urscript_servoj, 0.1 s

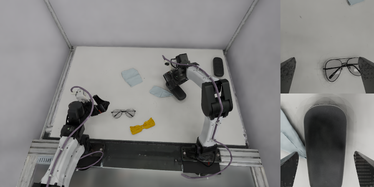R joints 15 111 79 -34 -9 -19, 405 -185 58, 36 24 -90, 57 -82 1, 80. L joints -4 22 10 -11 11 -31, 227 240 107, 88 -25 -41, 0 -85 53, 91. Camera -182 -12 960, 49 4 -87, 5 -100 -2
servoj([0.2634, 1.9293, 1.3709, -0.5967, -0.1510, -0.3338]) # right
rq_move(33) # right
servoj([-0.0702, 0.3794, 0.1760, -0.1915, 0.1937, -0.5384]) # left
rq_move(0) # left

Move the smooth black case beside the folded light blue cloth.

servoj([0.2624, 1.9874, 1.3561, -0.5630, -0.1538, -0.3338]) # right
